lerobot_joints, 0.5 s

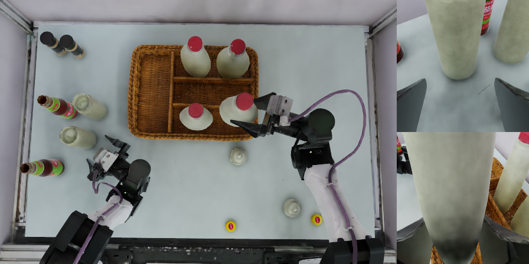R joints 7 106 67 33 -66 -5, 440 -99 217, 29 96 -4, 96 -29 0, 46. L joints -27 111 31 48 -80 -30, 347 312 47, 58 81 -10, 81 -58 0, 84. Camera 302 1 1008, 11 0 -99, 1 -100 0
{"right_j1.pos": 6.9, "right_j2.pos": 105.6, "right_j3.pos": 66.9, "right_j4.pos": 33.0, "right_j5.pos": -66.4, "right_j6.pos": -4.6, "right_grip.pos": 54, "left_j1.pos": -27.2, "left_j2.pos": 110.9, "left_j3.pos": 31.2, "left_j4.pos": 48.4, "left_j5.pos": -80.1, "left_j6.pos": -30.1, "left_grip.pos": 99}

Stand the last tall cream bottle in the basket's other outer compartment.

{"right_j1.pos": 6.6, "right_j2.pos": 113.6, "right_j3.pos": 60.4, "right_j4.pos": 49.1, "right_j5.pos": -67.8, "right_j6.pos": -4.3, "right_grip.pos": 36, "left_j1.pos": -17.7, "left_j2.pos": 128.1, "left_j3.pos": 37.9, "left_j4.pos": 79.0, "left_j5.pos": -79.8, "left_j6.pos": -9.1, "left_grip.pos": 100}
